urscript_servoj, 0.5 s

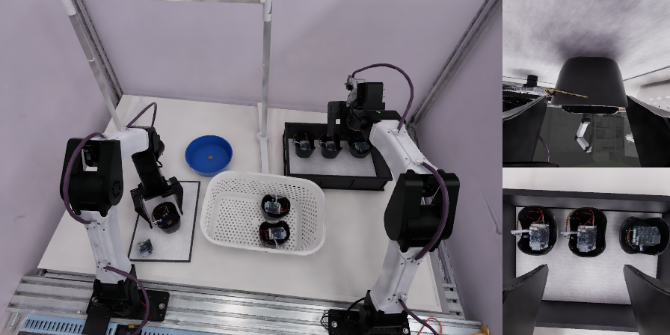R joints 6 114 97 -28 -1 0, 526 -243 165, 71 8 -70, 12 -99 0, 78. L joints 2 117 77 -75 10 -29, 239 265 45, -41 -21 -89, 53 -85 -4, 86. Camera -128 1 874, 56 3 -83, 9 -100 3
servoj([0.1110, 1.9916, 1.7014, -0.4827, -0.0146, 0.0043]) # right
rq_move(26) # right
servoj([0.0325, 2.0463, 1.3398, -1.3015, 0.1766, -0.5005]) # left
rq_move(1) # left

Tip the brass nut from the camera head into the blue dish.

rq_move(29) # right
servoj([0.0336, 2.0547, 1.3344, -1.2749, 0.1964, -0.4796]) # left
rq_move(0) # left
